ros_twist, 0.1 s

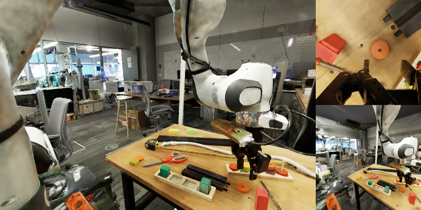R 571 -128 64, 0 0 -100, 47 88 0, 48. Camera 65 -299 395, 62 76 -21, 77 -64 -3

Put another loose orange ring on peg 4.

twist: {linear: {x: -0.005, y: 0.000, z: -0.029}, angular: {x: 0.01, y: -0.01, z: 0.41}}
gripper: {position: 0.048}
